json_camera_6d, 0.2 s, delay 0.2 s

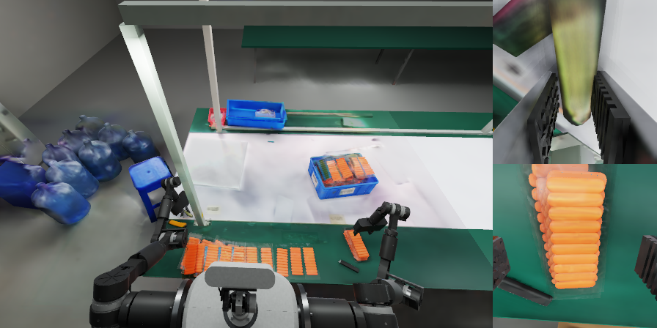R 664 394 1225, 2 66 75, 100 -8 5, 79. L -396 327 1433, 30 75 60, 52 -65 56, 19. Camera 1310, -1 -66 -75
{"right": {"position": [0.664, 0.394, 1.225], "rotation": [-0.089, -0.746, 0.660, 0.996, -0.078, 0.047], "gripper": 0.079}, "left": {"position": [-0.396, 0.327, 1.433], "rotation": [-0.804, -0.142, 0.578, 0.516, -0.650, 0.558], "gripper": 0.019}}

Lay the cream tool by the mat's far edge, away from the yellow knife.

{"right": {"position": [0.664, 0.394, 1.225], "rotation": [-0.089, -0.746, 0.660, 0.996, -0.077, 0.046], "gripper": 0.080}, "left": {"position": [-0.404, 0.326, 1.380], "rotation": [-0.775, -0.167, 0.609, 0.560, -0.629, 0.539], "gripper": 0.000}}
